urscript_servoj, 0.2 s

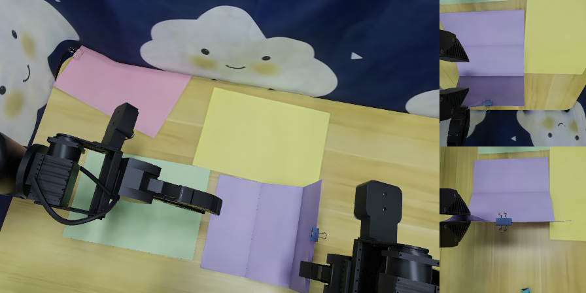R joints -88 -73 101 -163 -162 -5 -76, 172 -129 163, 0 17 -99, -1 -99 -17, 9. L joints -18 86 -33 -139 154 36 27, 244 68 194, -2 -77 -63, -2 -63 77, 38. Camera 174 33 793, 29 6 -96, 19 -98 0
servoj([-1.5411, -1.2754, 1.7567, -2.8523, -2.8326, -0.0818, -1.3177]) # right
rq_move(234) # right
servoj([-0.3223, 1.5074, -0.5785, -2.4308, 2.6960, 0.6300, 0.4642]) # left
rq_move(164) # left

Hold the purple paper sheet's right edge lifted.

servoj([-1.5164, -1.4116, 1.8085, -2.8267, -2.7506, 0.0535, -1.3008]) # right
rq_move(255) # right
rq_move(162) # left
